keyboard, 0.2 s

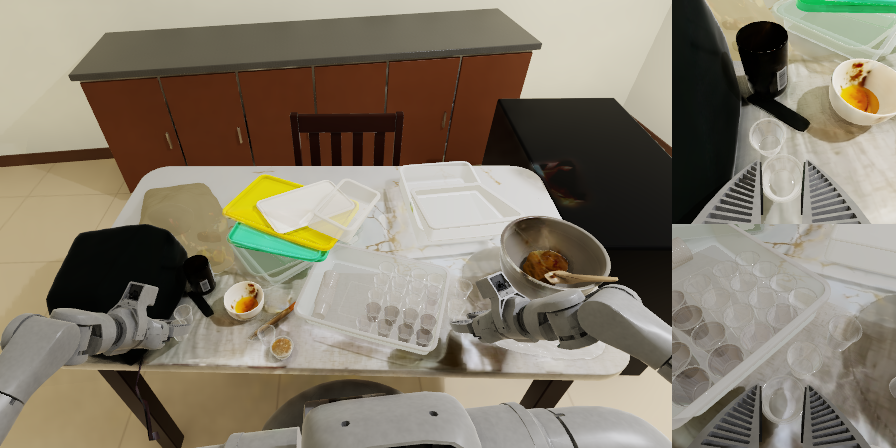R 279 863 577, -26 81 53, 90 0 43, 41. L -408 864 577, 15 81 57, 97 0 -25, 42. Camera 914, -2 68 73, 100 3 0

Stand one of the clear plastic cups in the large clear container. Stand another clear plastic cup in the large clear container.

R> a2 r12 w2 x1 L> d3 r9 w1 x2
